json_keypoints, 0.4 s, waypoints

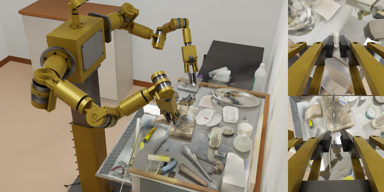R 542 -179 135, 7 43 -90, 99 -16 0, 22. L 531 340 56, 32 -53 -79, -86 -52 0, 12. Camera 867 -1473 1190, -28 78 -56, 94 34 0
{"right": {"points": [533.8, -231.2, 242.7, 521.2, -176.1, 134.8, 562.3, -182.7, 134.7]}, "left": {"points": [492.4, 403.0, 150.8, 517.2, 331.3, 56.4, 544.7, 347.9, 56.5]}}

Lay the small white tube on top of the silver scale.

{"right": {"points": [533.6, -230.1, 242.8, 520.8, -175.2, 134.7, 562.6, -181.9, 134.7]}, "left": {"points": [489.0, 407.8, 135.6, 507.0, 332.2, 41.1, 547.8, 356.8, 41.2]}}
